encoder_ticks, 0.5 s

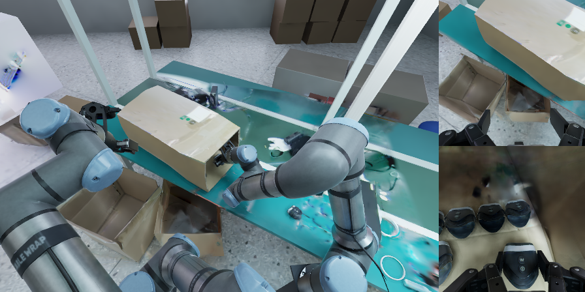R joints -48 -121 -118 9 84 0, 605 23 48, 55 34 -76, 61 -79 8, 54. L joints -45 -53 -111 -86 71 41, 372 364 408, 46 -1 -89, 0 -100 1, 87. Camera -76 66 926, 66 -4 -75, -7 -100 -1
1503,668,706,2148,2998,2049,54,1541,1443,790,1066,2851,2516,87

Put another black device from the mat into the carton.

1499,617,782,2124,2995,2048,69,1541,1443,790,1065,2851,2516,87
